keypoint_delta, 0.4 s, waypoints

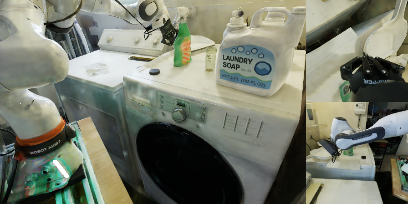R 110 282 1059, 39 91 15, 84 -42 34, 4. Camera 324, -5 53 85, 100 9 0

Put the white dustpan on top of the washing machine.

R505511500501498504494502501
